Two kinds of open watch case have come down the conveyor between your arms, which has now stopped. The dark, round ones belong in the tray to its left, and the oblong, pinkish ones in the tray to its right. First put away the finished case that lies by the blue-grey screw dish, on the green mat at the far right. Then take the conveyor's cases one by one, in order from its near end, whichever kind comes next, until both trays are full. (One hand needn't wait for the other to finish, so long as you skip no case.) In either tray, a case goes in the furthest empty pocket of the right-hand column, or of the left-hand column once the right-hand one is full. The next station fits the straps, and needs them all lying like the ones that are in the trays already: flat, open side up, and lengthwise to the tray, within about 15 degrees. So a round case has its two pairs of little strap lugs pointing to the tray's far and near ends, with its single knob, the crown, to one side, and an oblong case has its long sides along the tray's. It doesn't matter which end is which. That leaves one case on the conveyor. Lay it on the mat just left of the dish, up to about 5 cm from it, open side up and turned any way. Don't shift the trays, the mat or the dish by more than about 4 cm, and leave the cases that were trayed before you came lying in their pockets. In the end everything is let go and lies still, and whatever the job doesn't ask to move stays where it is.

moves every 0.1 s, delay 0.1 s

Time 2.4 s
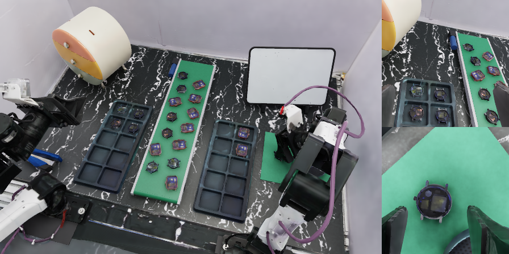C556 R575710371462578550580501560057 L419648375529495596590469471090

R498500499
R498500499
R498500499
R498500499
R498500499
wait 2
R498505499
R497511500
R497516500
R499518503501499500500
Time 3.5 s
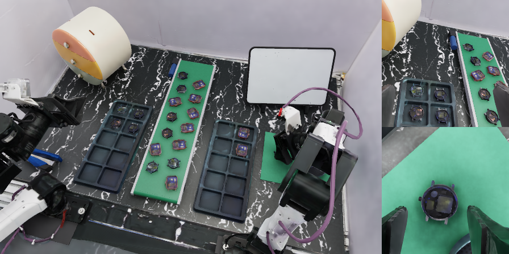C556 R574713370460578548580503560057 L419648375529495596590469471090

R502513505
R503508507
R504503507503500498500
R503500507503500498500
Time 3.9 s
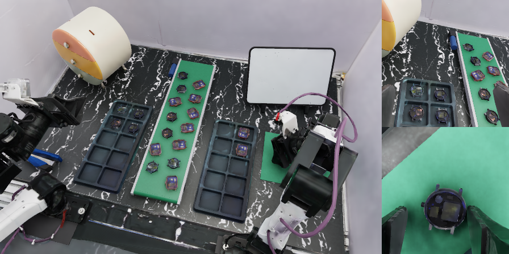C556 R573717369459578547579505561057 L419648375529495596590469471090

R503500506
R503500505
R503500504
R503500504
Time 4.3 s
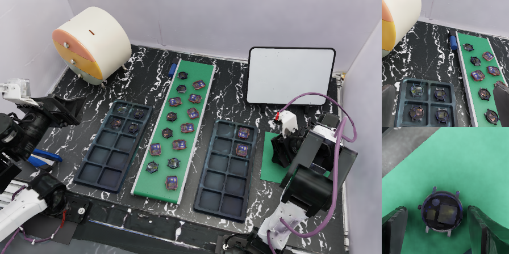C556 R573717370460578548579503561057 L419648375529495596590469471090

R502500503
R502500502
hold
hold
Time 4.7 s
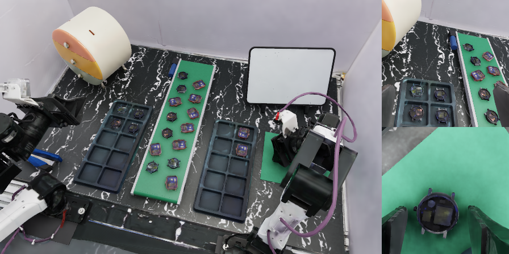C556 R574717371460578549579502561057 L419648375529495596590469471090

hold
hold
R500500499500500500466 L494506504493500504500
R500500499500500500466 L489512509486500509500
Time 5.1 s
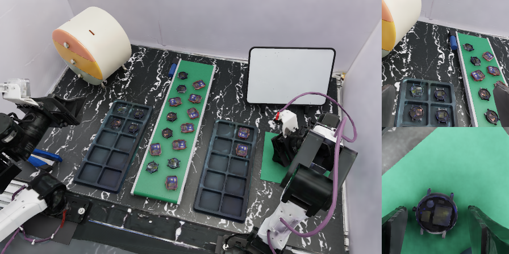C556 R574717371461578549579501561052 L419648375529495596591469471090

R500500499500500500475 L480522516473500516500
R500499500500500500488 L480525517465504519500
R500499500500500500488 L481533517456507521500
R500499500500500500488 L480541516451508521500
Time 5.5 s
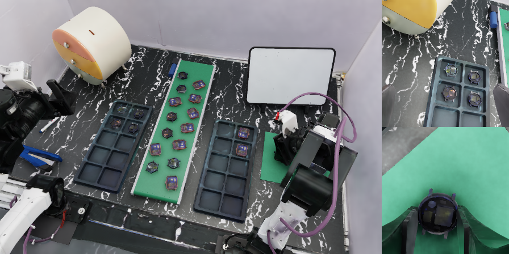C556 R574717371460578549579502561036 L408655383516525596597477490090

R502479503502500499490 L478544514451505519500
R504458506504500498490 L472542512453501518500
R496443507504501498490 L471532506462497515500
R488431508505503497490 L472523503470496513500
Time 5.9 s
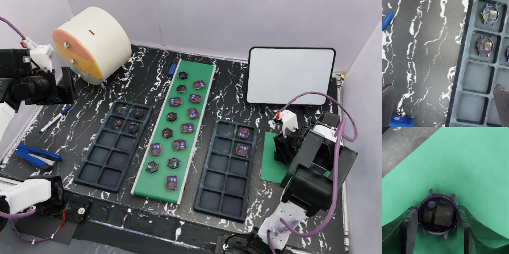C556 R573717370460578548579504561036 L403669392512569572599489495090

R469435506504505498490 L480507497484496509500
R454447502501508500490 L487497495493498506500
R442464502499511502490 L492491494499499504500
R437478502499515503490 L495488496
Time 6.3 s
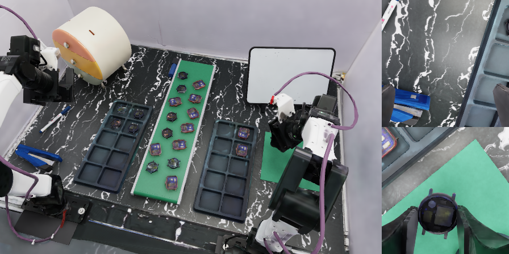C556 R567699374463576553579497561036 L398677394502586551600497500090

R430490503499518503490 L496488498
R428492508500521502490 L497488499
R425490515502524502490 L497489499
R423487519504527502490 L498492499
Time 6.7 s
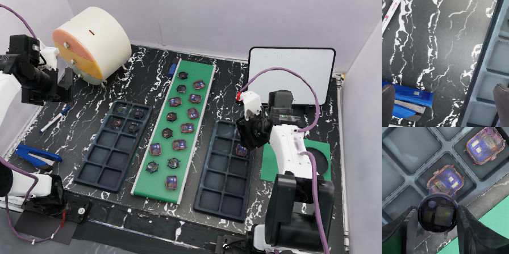C556 R539697372465579551583501556036 L397676393500586550600499500090

R421486521505529502490 L499495499
R419486522506531503490 L499498499
R418486526506532503490
R416483530507533503490
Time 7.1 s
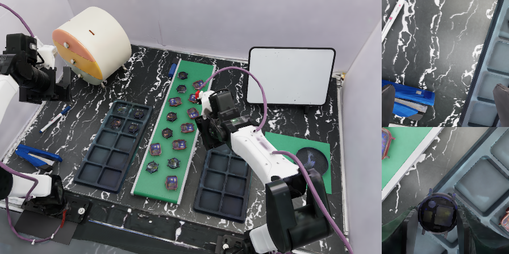C556 R510698372472581552589501545036 L396674392500585552600500500090

R416480531509532504490
R418480527508531504490
R425483522507530503490
R430485519505529502490
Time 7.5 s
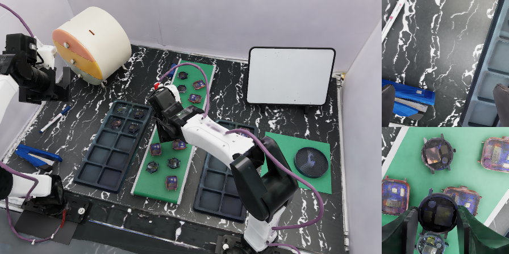C556 R479696378482579558596502528036 L396674392500585552600500500090

R435484517505527501490
R440484515504525501490
R451487512504523500490
R460491509504521499490
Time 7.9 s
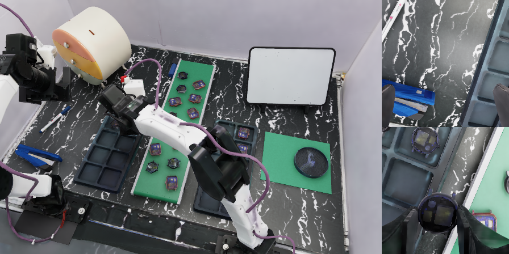C556 R452694382490578562599505511036 L396674392500585552600500500090

R475505506503518497490
R483517505503515496490
R499532503502511494490
R507540503502509494490
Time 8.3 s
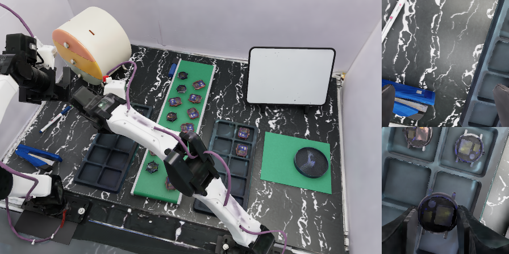C556 R439699383496578562600505499036 L396674392500585552600500500090

R512536503502507494490
R509530506504505496490
R504513509506504499490
R502503511507504500490
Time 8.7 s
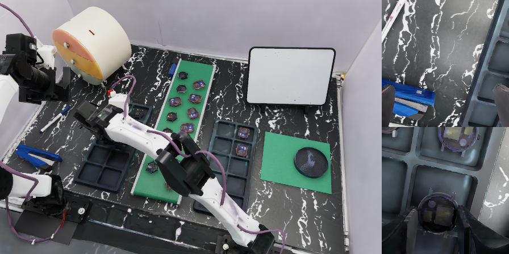C556 R442712381504582558600498496036 L396674392500585552600500500090

R500494511507504500490
R500491512507504500490
R501491511507504500490
R501490511507504500490
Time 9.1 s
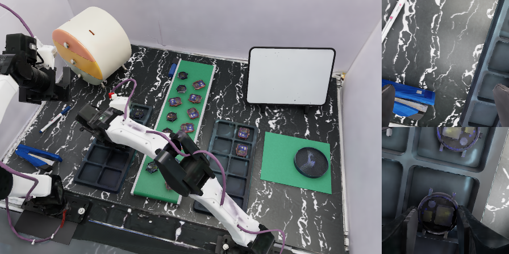C556 R442714381504582558600498496036 L396674392500585552600500500090

R501490510507503500490
R500491508505502500490
R499493506504502501490
R499495503
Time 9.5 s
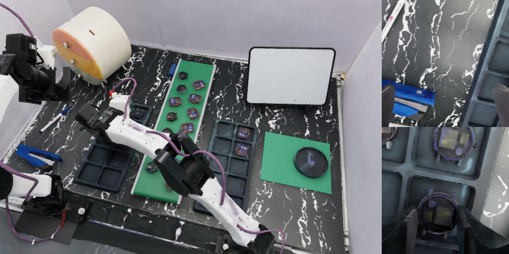C556 R442713383506578562600498493036 L396674392500585552600500500090

hold
hold
R500501498
R500501498
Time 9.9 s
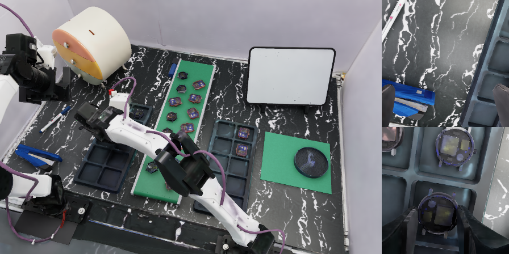C556 R442712384506577563600499492036 L396674392500585552600500500090

R500501498
R500501498
R500501498
R500501498
R501501498
R500501498
R500501498
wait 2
R500502496499499500490
R500503493
R500505493
R498502496
R496496500501499503490
R496491502502499503490
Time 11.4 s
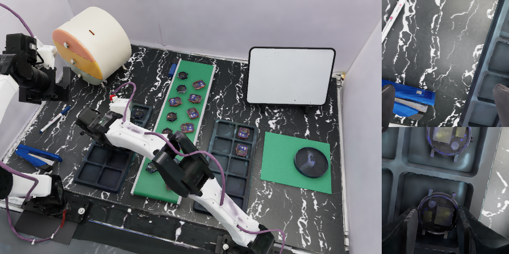C556 R443717382509578562600495492036 L396674392500585552600500500090

R496489502501499503490
R496488502501499503490
R497488501501499503490
R497488501501499503490
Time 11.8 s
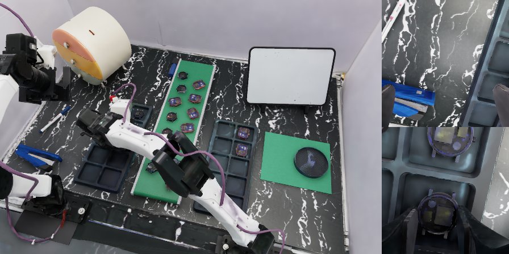C556 R443717382508578562600496492036 L396674392500585552600500500090

R497494501
R498499501
R498503501
R499505501
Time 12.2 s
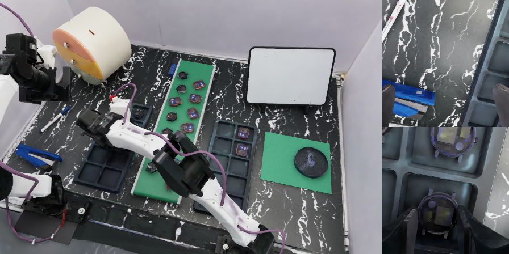C556 R443717382507578562600497493036 L396674392500585552600500500090

R499503501
R499501501
R499501501
R499501501
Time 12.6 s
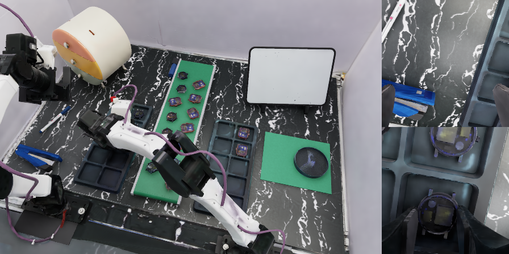C556 R443718382506578562600498493036 L396674392500585552600500500090

R499501501
R499501501
hold
hold
R499501500500500500514
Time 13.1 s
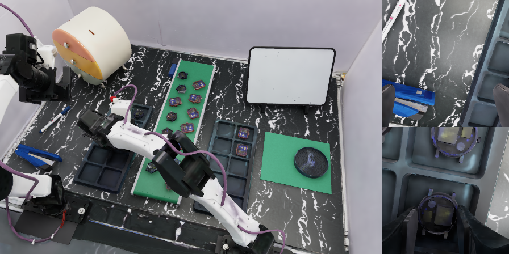C556 R443718382506578563600498493036 L396674392500585552600500500090

R499501500500500500509
R500501500500500500507
hold
R502502500
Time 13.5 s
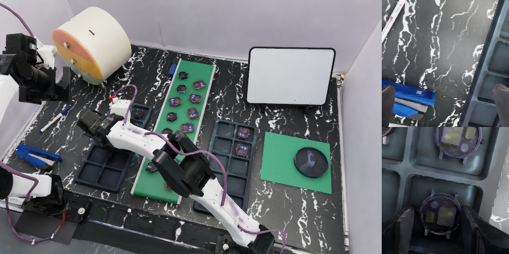C556 R442718382505578563600499493045 L396674392500585552600500500090

R502501499
hold
R500477500501500501500
R498452501502500502500
R510438492501499503500
R519427483500499504500
R542437463497497502506
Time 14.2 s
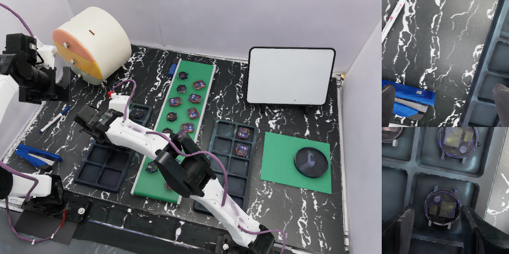C556 R442710381504577563600501493045 L396674392500585552600500500090

R556450450494496500506
R568481439491495498511
R568501436490494499507
R565521438490494499505
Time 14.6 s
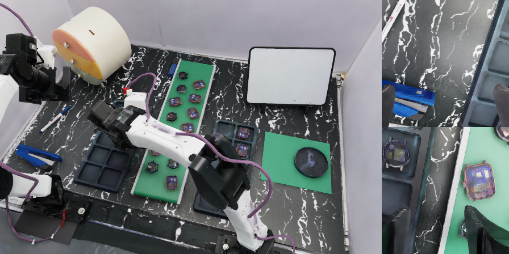C556 R461694366502580559600501496054 L396674392500585552600500500090

R559530441490494500500
R543529454492494501500
R533527463494495501500
R513516480497496502500
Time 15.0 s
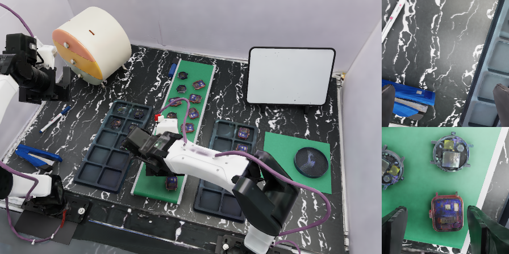C556 R483702347503586550600497500056 L396674392500585552600500500090

R502510491498497502500
R494503498500498502500
R494503500
R496503499
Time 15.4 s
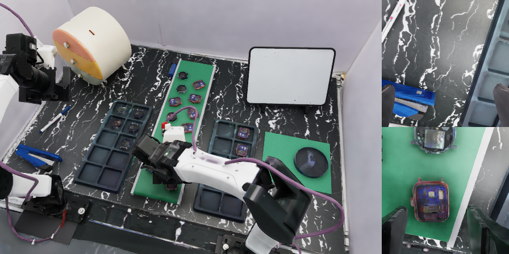C556 R486704344500587549600499502056 L396674392500585552600500500090

R497503499
R498503499
R499503499
R500503499
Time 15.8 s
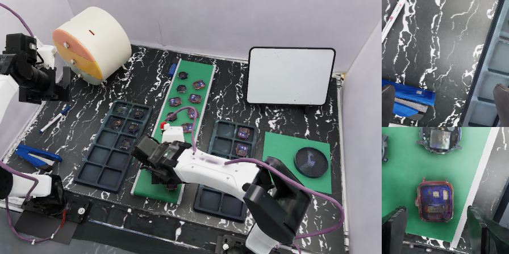C556 R485704344499587549600499503056 L396674392500585552600500500090

R501503499
R501503499
R501503500
R501503500
R500503500
R500502500
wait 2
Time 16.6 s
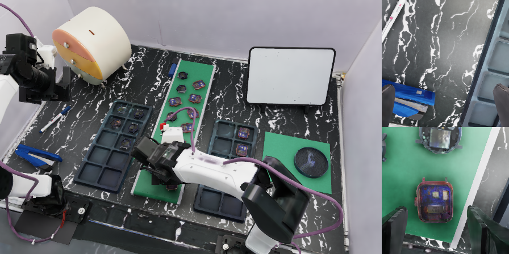C556 R485705343500587549600499503056 L396674392500585552600500500090

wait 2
R499505499
R499510499
R498515498500499500500
R498518498
R497514500
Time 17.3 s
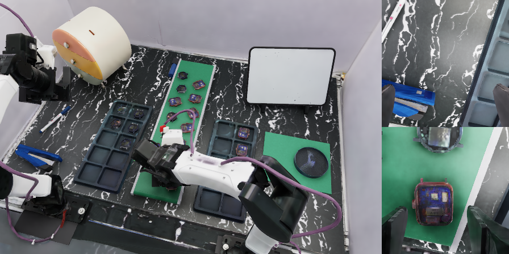C556 R485708343500588548600498504056 L396674392500585552600500500090

R496510501
R496504502
R497502502
hold
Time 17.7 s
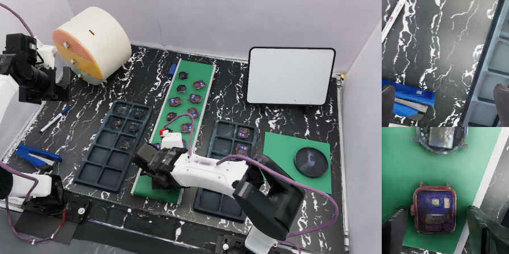C556 R485711343500588548600498504056 L396674392500585552600500500090

hold
hold
hold
hold
